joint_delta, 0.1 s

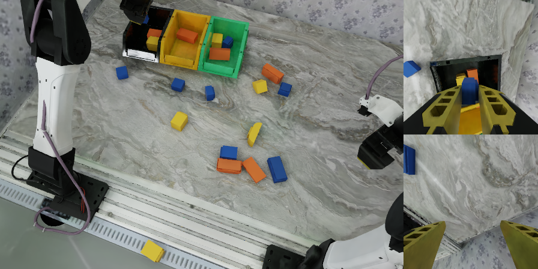R joints -13 97 80 -73 0 -68, 296 -374 129, 0 0 -100, 82 -58 0, 92. L joints -5 132 127 -71 -14 -94, 503 317 123, 23 23 -94, 97 2 24, 22. Camera -73 -84 704, 41 15 -90, 34 -94 0

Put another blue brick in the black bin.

R500500500500500500501 L502517529447495467489
